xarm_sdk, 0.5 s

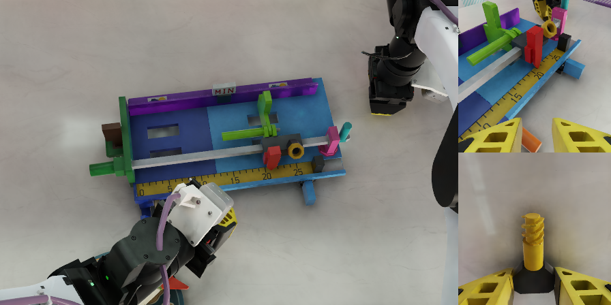R 479 -299 14, 2 3 -100, -100 8 -2, 27. L 257 -22 93, 65 -64 -40, -70 -71 0, 22. Camera 3 2 859, 40 -5 -91, -3 -100 4
right.set_servo_cartesian([479.0, -299.2, 14.3, -179.1, 1.6, -94.8])
right.set_gripper_position(247)
left.set_servo_cartesian([257.2, -22.3, 93.2, -180.0, -66.6, -44.6])
left.set_gripper_position(199)

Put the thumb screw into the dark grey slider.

right.set_servo_cartesian([473.3, -301.8, 24.0, -180.0, 1.2, -68.0])
right.set_gripper_position(0)
left.set_gripper_position(195)
